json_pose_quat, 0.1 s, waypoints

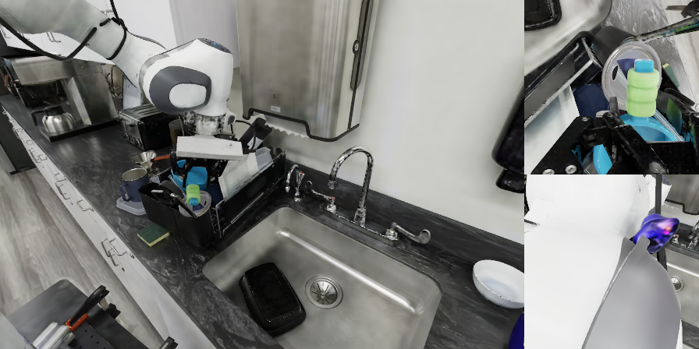R 467 1 374, -7 27 -96, -71 66 24, 56. Camera 71 -458 740, 73 46 -51, 52 -85 -3
{"arm": {"position": [0.467, 0.001, 0.374], "rotation": [0.020, -0.390, 0.910, 0.142], "gripper": 0.056}}

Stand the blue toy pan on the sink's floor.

{"arm": {"position": [0.463, 0.007, 0.358], "rotation": [0.027, -0.388, 0.912, 0.134]}}
